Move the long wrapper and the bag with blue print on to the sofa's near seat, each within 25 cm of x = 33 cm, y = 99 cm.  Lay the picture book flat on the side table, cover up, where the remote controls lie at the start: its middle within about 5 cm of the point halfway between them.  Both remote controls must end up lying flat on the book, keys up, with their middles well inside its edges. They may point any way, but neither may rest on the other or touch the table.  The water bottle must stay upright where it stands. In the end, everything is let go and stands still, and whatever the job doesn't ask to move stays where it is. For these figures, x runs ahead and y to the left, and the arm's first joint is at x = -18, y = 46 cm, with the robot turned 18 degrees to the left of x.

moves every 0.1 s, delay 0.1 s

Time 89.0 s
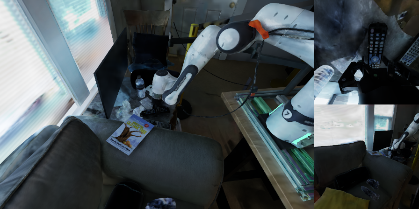C548 R497707416487599498522500402071e580559391

R502498498
R502499499
R502499499
R502499500
R502498500
R502498500
R502498500
R501498500
R501499499
R501499499
R501499499
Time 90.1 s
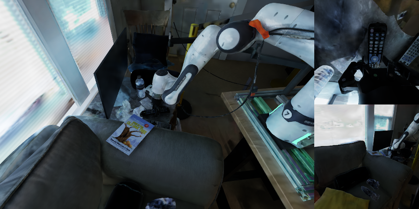C548 R497707416487599497522500402071e580559392

R501499499
R501499499500499500460
R502499499500499500460
R501499499500500500460
R501499500500500500460
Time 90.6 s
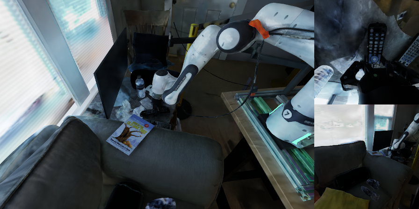C548 R498707416487599497522500403048e580559392

R500499500500500500460
R500499500500500501460
R500499500500500501460
hold
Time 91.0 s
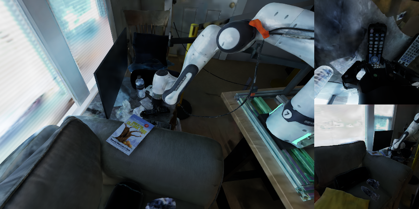C548 R498707416487599496522499403048e580559392

R499499501
R498499501
R498499501
R511493503
R525487506
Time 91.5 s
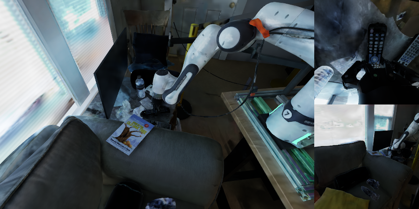C548 R498706416487599496522499402048e581557393

R530485507
R538481510
R543479511
R538481509
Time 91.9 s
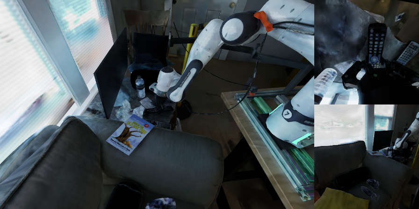C548 R508702419485599495521498402048e585550397

R535484512502504498490
R530488516502509498490
R522493521502516499490
R516498524502522499490
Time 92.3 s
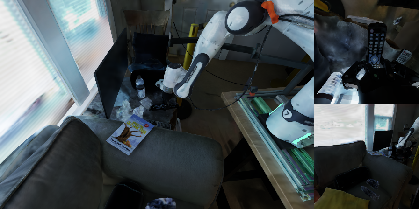C548 R516698423486599496515498401048e588545399

R511501526502525500490
R508503527502526500490
R505506527502526499490
R503508525502524499490
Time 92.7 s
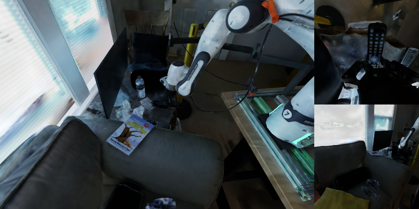C548 R521699430486599499488497401048e588544400

R498508520503518499490
R494511515503512500490
R492514511503507500490
R492517509503504500490
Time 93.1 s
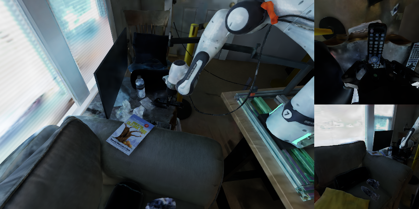C548 R522699432487599500478497403048e588544399

R492519509503503500490
R492520510503503500490
R491521510503503500490
R491520510503502500490
